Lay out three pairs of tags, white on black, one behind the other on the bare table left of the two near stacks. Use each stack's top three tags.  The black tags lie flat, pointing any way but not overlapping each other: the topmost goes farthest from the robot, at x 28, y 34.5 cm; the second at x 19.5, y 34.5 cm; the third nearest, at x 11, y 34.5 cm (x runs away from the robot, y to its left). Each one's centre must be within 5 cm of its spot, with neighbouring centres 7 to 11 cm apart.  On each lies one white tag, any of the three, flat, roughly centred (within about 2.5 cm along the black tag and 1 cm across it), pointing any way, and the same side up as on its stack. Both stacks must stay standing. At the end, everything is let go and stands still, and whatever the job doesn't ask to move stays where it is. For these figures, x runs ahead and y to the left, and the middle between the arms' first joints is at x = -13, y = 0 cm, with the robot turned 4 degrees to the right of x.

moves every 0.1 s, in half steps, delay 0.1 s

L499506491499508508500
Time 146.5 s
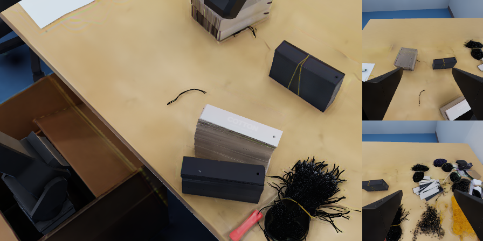C558 R583607308557562554569500428087 L514610384557565551566500425086

L497512480495514516500
L494522458492522526500
L494528440490528530500
L488542419489534535491
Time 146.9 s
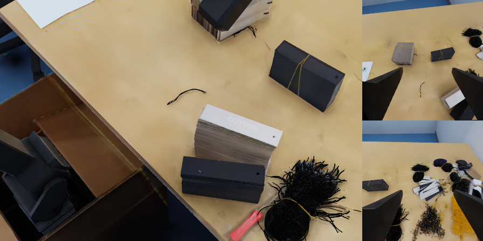C558 R583607308557562554569500428086 L513613378553574542557505418086

L488550405488538538491
L485556395487542544489
L484556393486542545500
L485558395487542544485
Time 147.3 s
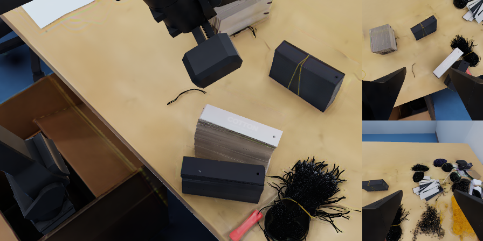C558 R583607308557562554569500428086 L511621362542588524534509407074

L485562397486540542500
L487564411488538541489
L487562425490534537500
L492556444491528529495
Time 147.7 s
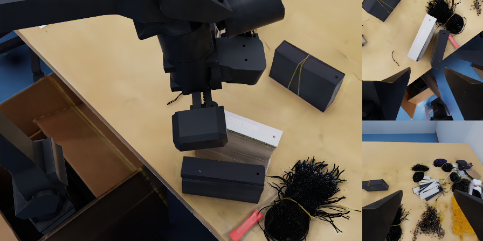C558 R583607308557562554569500428086 L508633342517598507504506400059

L495550462492522523500
L498536477495514514500
L498524484498508507500
L500510493
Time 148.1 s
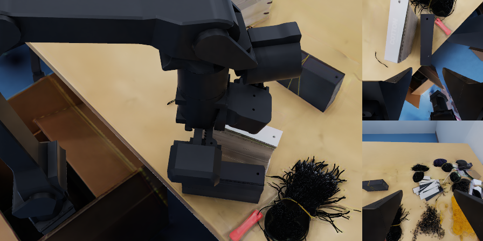C558 R583607308557562554569500428086 L507643333501600500487500401053

L500504497
hold
hold
L504510502500500500496
L506520501
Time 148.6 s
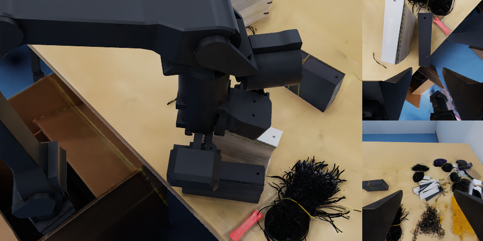C558 R583607308557562554569500428086 L507644332500600500486500401052

L507536502500498500474
L510546503500498500480
L508548504500498500476
L507544502
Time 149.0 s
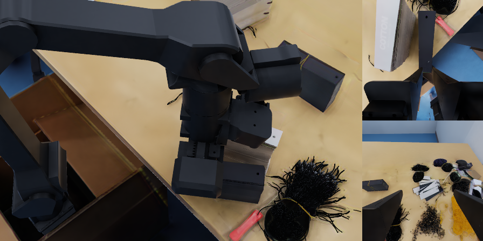C558 R583607308557562554569500428087 L508651333500600500487500401018

L506536501500500500493
L503530500500500500508
L501520502
L503512500
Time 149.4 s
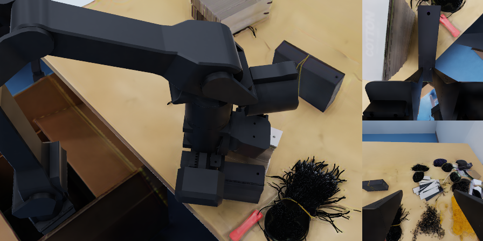C558 R583607308557562554569500427087 L509658333500600500487500401014

L502504499
hold
hold
hold
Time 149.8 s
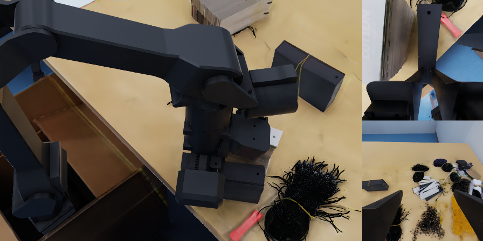C558 R583607308557562554569500427087 L509659333500600500487500401013

L501502502
hold
L500504500
L500504500
L500504500
L500504500
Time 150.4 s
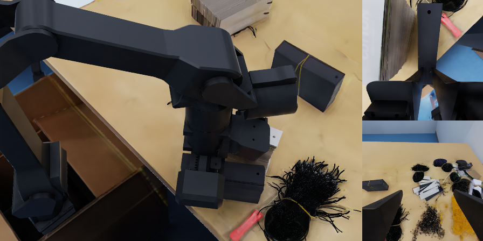C558 R583607308557562554569500427087 L509660333500600500487500401013

L500500500
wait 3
L500498500
L500494500
L501494502500500500531
L500494500500500500531
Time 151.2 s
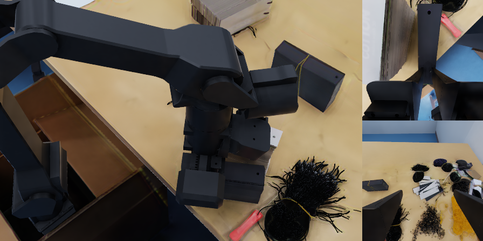C558 R583607308557562554569500427087 L509659333500600500487500401019

L499498498500500500519
hold
hold
hold
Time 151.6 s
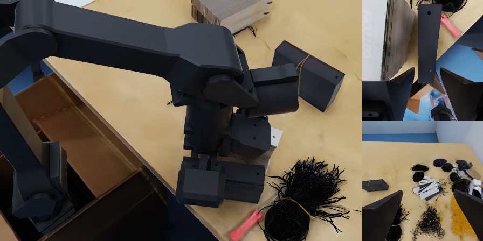C558 R583607308557562554569500427087 L509659333500600500487500401044

hold
L501504502
L500508503500502500500
L500508503
L500506500
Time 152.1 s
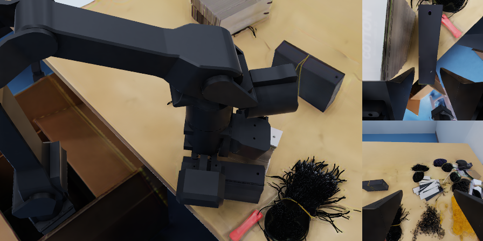C558 R583607308557562554569500427087 L509660333500600500487500401044

hold
hold
L499502498500500500482
L499502498500500500482
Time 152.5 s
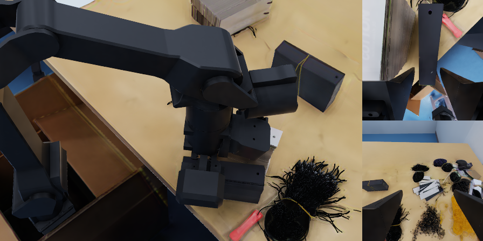C558 R583607308557562554569500427087 L509660333500600500487500401039

L498500501500500500493
hold
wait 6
L500484500500500500495
L500468500500500500508
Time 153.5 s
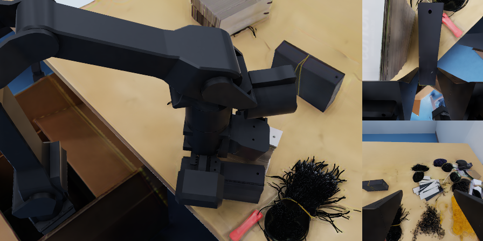C558 R583607308557562554569500427087 L509660334501600500487500401029

L499432508
L495406516
L481424566500506500500
L465456612501512502500
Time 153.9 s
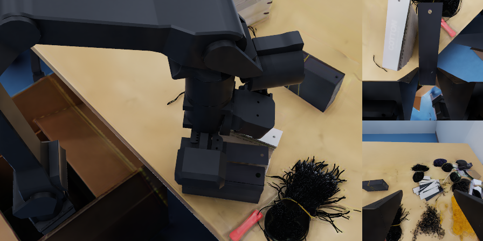C558 R583607308557562554569500427087 L508646337500600499487500401029

L461498640503522500500
L462522641503530500500
L460542643501538502500
L462546641501542502500
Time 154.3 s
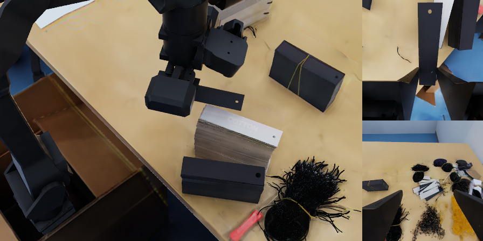C558 R583607308557562554569500427087 L500646363499600499471499404029

L464546640503544500500
L465544642503544500500
L462544641503540500500
L462544641501536502500
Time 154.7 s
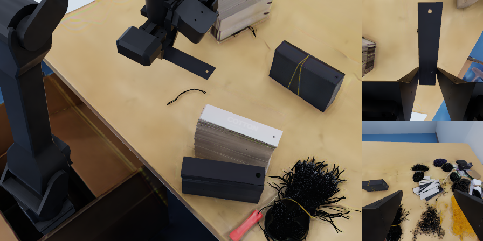C558 R583607308557562554569500427087 L493656391499600499444498417029

L462546639501524502500
L465548632501518502500
L473558599501510502500
L481566573
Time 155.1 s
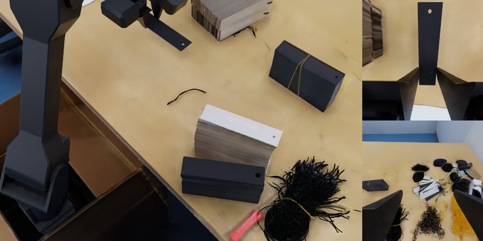C558 R583607308557562554569500427087 L487665415498600499432498427029

L491560536
L499546516
L500528503
L501518502
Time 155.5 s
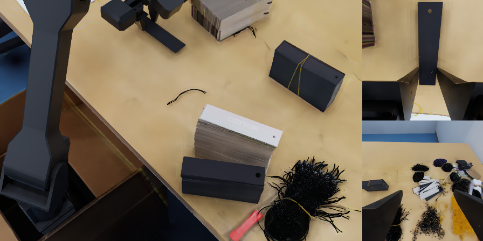C558 R583607308557562554569500427087 L484676424498600499431498428029

L500508500
L500506500
hold
hold
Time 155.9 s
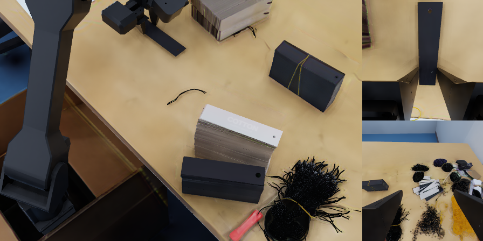C558 R583607308557562554569500427087 L484678424498600499430498428029

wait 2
L501500502500500500516
L500500500500500500516
L500496500500500500510
L500494500
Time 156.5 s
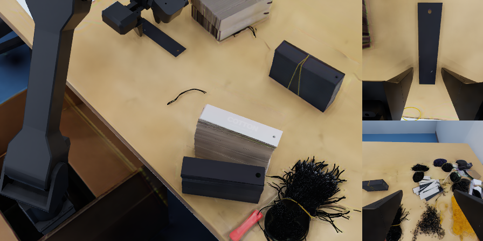C558 R583607308557562554569500427087 L484679424498600499430498428046

L502480499
L502468499
L507446472
L512430449
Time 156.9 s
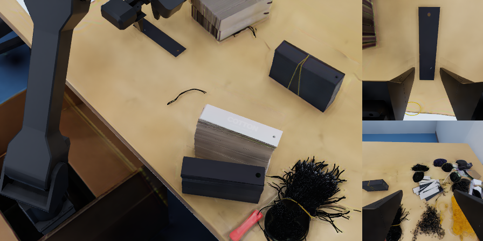C558 R583607308557562554569500427087 L484674423498600499430498428043

L526438407499494498500
L533452379499488498500
L539462363499476498500
L539462363500468497500
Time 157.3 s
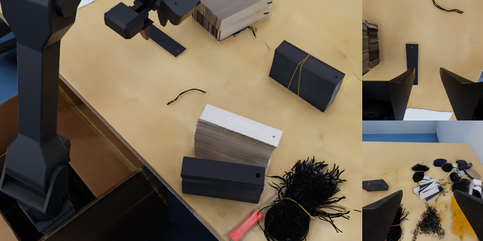C558 R584607308557562554569500427087 L489663408498600498433497426043

L538464361499460498500
L538462361499456498500
L538462361499454498500
L538462361498454497500
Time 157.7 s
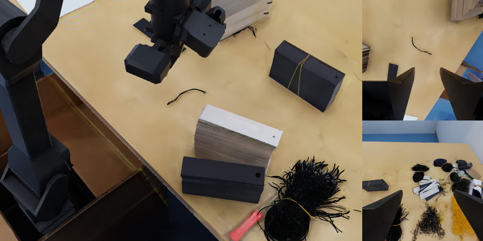C558 R584607308557562554569500427087 L496655380499600499454499411043

L538466361498460497500
L538470361497464500500
L535484368497476500500
L534498376499484498500
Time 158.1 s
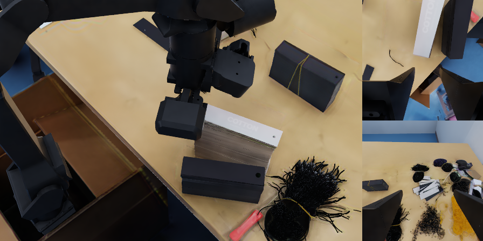C558 R584607308557562554569500427087 L505648349499600499482499402043

L524530414
L517552448
L507550480
L504536492
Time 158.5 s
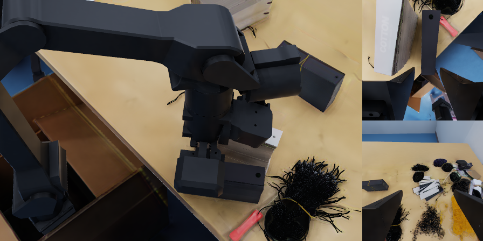C558 R584607308557562554569500427087 L509653334500600500487500401043

L500518500
L500506500
hold
hold
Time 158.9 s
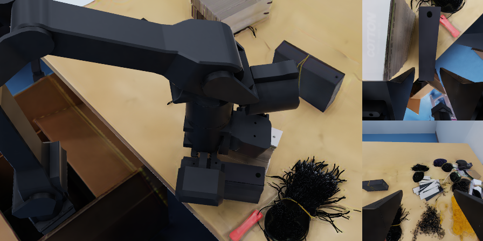C558 R584607308557562554569500427087 L509658333500600500487500401043

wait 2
L498508501500502500500
L500518503
L498518501
L498512501
L498506501
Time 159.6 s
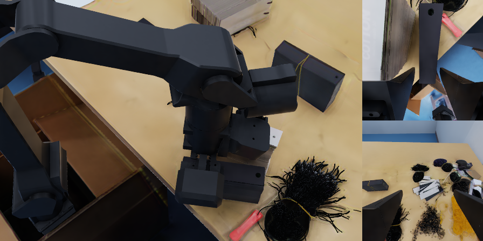C558 R584607308557562554569500427087 L509660334500600500486500401043

L500506500
hold
hold
L500500500500500500483
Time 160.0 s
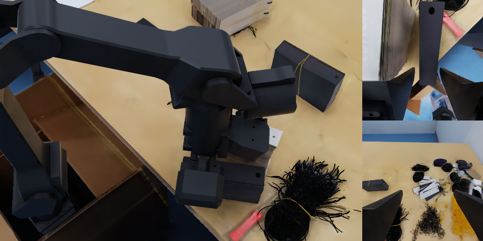C558 R584607308557562554569500427087 L509661334500600500486500401043

L500500500500500500483
L500500500500500500492
hold
hold
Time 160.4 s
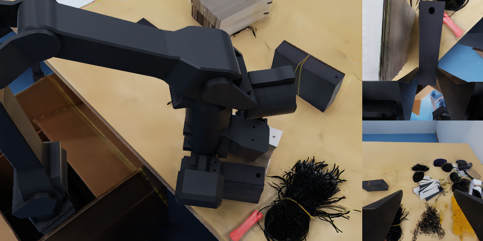C558 R584607308557562554569500427087 L509661334500600500486500401029

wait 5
L499484498500500500495
L499470498500500500508
L496438505
L491414509
L472416550499506498500
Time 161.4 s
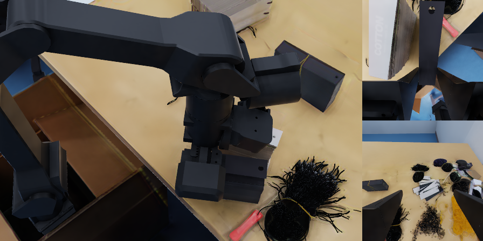C558 R583607308557562554569500427087 L509653334500600500486500401029

L450434588500512500500
L437470618503522500500
L435498624503530500500
L433524625504538502500
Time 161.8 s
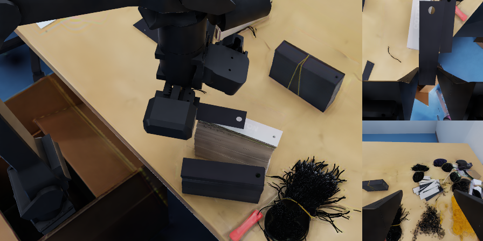C558 R583607308557562554569500427087 L501642349500600499479499402029

L435540624502542503500
L437554620501544502500
L438560619501544502500
L440560618501538502500
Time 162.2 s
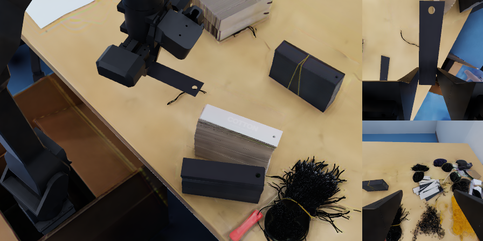C558 R583607308557562554569500427087 L486650377499600499450499414029

L440560618501536502500
L442560614501526502500
L444562607501518502500
L462566580501508502500
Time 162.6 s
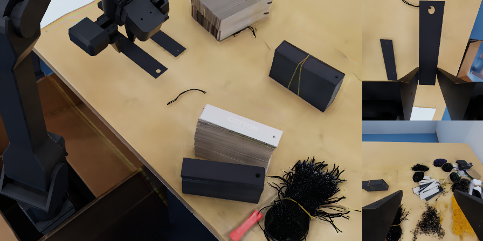C558 R583607308557562554569500427087 L474663399498600499432498427029

L473570554
L489558525
L497546510
L501528502
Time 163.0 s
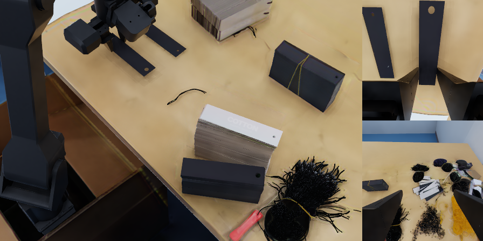C558 R583607308557562554569500427087 L469675409498600499431498428029

L500516500
L498506501
L500506500
L502504499
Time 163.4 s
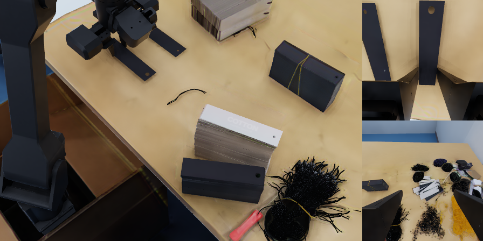C558 R583607308557562554569500427087 L470678409498600499431498428029

hold
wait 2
L500500500500500500516
L500500500500500500516
L500498500500500500510
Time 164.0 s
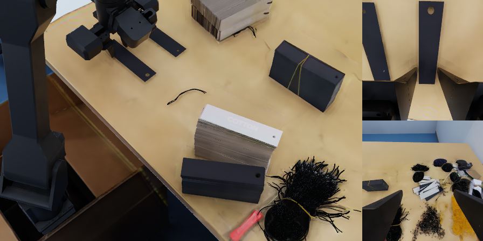C558 R583607308557562554569500427087 L470679409498600499431498428041

L500494500
L500480500
L500470500
L509450481
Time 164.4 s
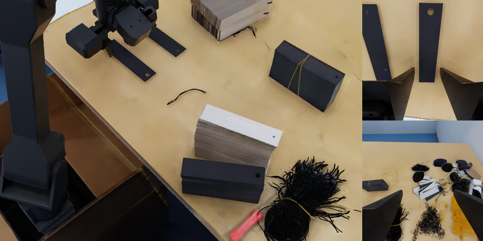C558 R583607308557562554569500427087 L470676409498600499431498428043

L519436464
L537440426499494498500
L550450399499488498500
L560458385499476498500
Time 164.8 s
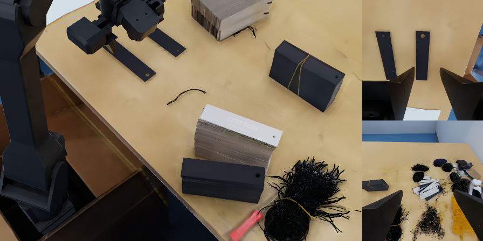C558 R584607308557562554569500427087 L475665399498600499432498427043

L562460381499468498500
L562462381499460498500
L560462382499456498500
L560460382499454498500
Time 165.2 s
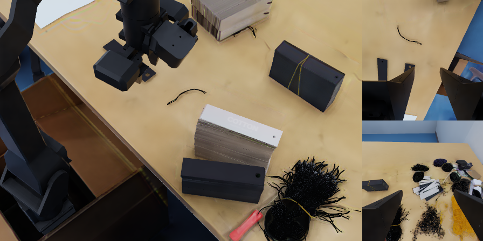C558 R584607308557562554569500427087 L487657375499600499450499413043

L559460380498456497500
L559466380498460497500
L560470382499464498500
L557486392499476498500
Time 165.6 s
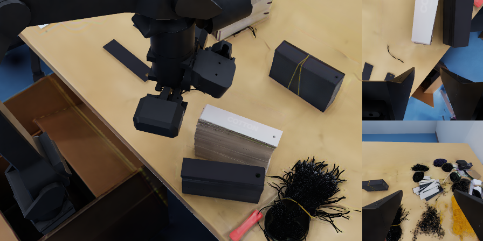C558 R584607308557562554569500427087 L498650354500600499474499404043

L554502401499486498500
L536532434
L522552462
L507550490
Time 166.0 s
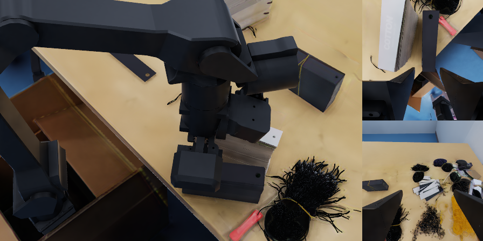C558 R584607308557562554569500427087 L508652334501600499485499401043

L503534498
L501516502
L500504500
hold
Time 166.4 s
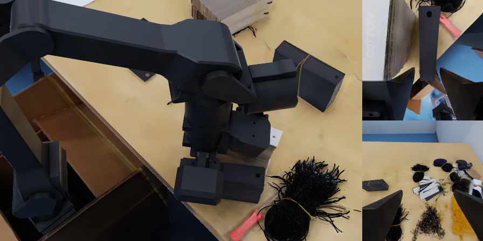C558 R584607308557562554569500427087 L509658334501600499485499401043

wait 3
L503508500
L501518502500496500500
L500518500
L500514500
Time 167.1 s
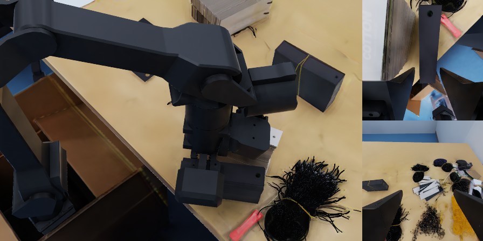C558 R584607308557562554569500427087 L509660334501600499486499401043

L500508500
L499506498
L497504500
hold
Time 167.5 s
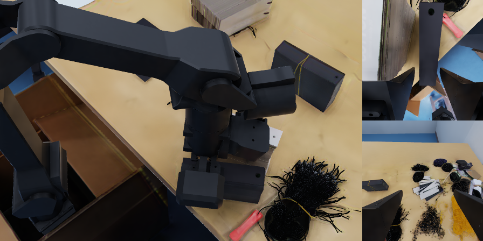C558 R584607308557562554569500427087 L509661333501600499487499401043

L500502500500500500483
L500500500500502500483
L500500500500500500492
hold
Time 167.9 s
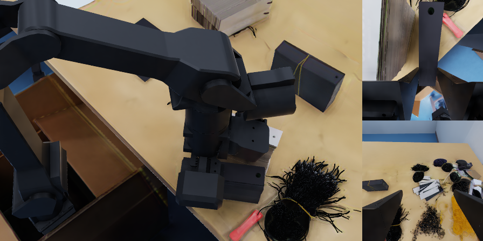C558 R584607308557562554569500427087 L509661333501600499487499401028

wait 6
L500486500500500500495
L498472501500500500495
L497440502500500500495
L494418505500500500508
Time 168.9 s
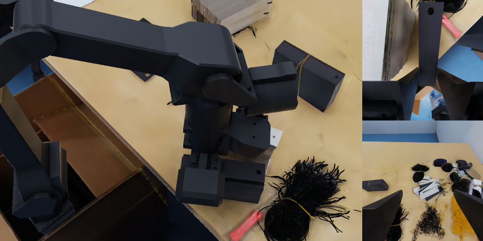C558 R584607308557562554569500427087 L509658334501600499487499401028

L465418538500506500500
L435430570500512500500
L414466592503522500500
L409496599503530500500
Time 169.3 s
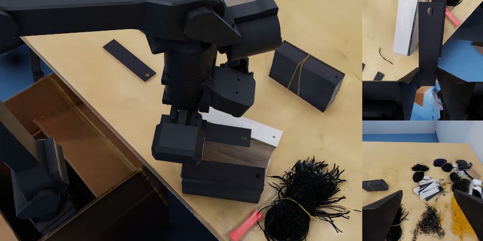C558 R584607308557562554569500427087 L500643343500600499482499402029

L408526602502538503500
L410540600503544500500
L412552596504546502500
L415558597502546503500
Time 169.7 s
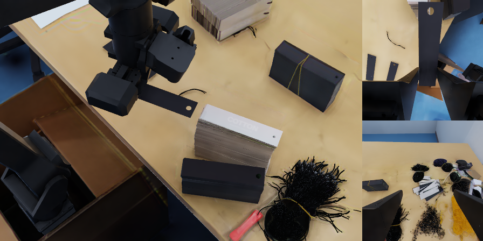C558 R584607308557562554569500427087 L482648363499600499457499410029

L415560597501540502500
L415560597501536502500
L420562590501526502500
L425562584501518502500
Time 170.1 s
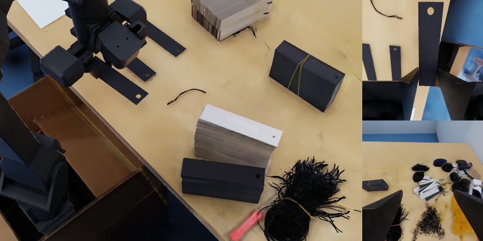C558 R584607308557562554569500427087 L465660382499600499435499424029

L446564562501508502500
L465568543
L487558519
L493544508
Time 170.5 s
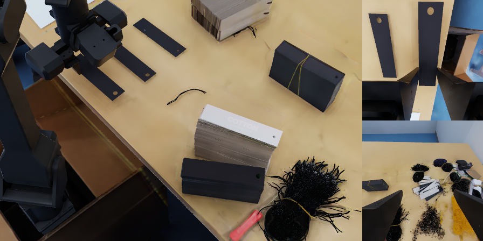C558 R584607308557562554569500427087 L455673393498600499431498428029

L500526500
L502516499
L501508502
L500504500
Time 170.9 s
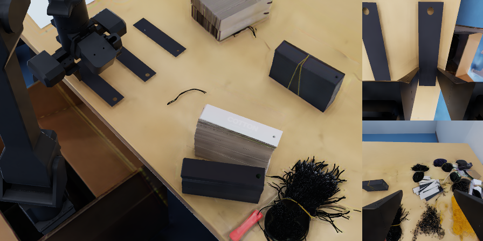C558 R584607308557562554569500427087 L455678393498600499431498428029

hold
hold
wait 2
L500500500500500500516
L500500500500500500516
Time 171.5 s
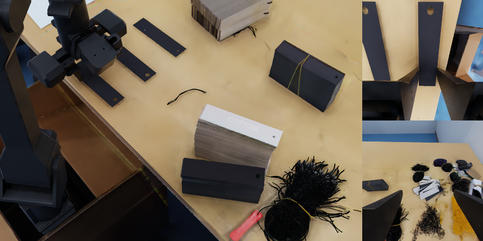C558 R584607308557562554569500427087 L455678393498600499431498428031

L500498500500500500510
L500496500
L502480499
L502466499
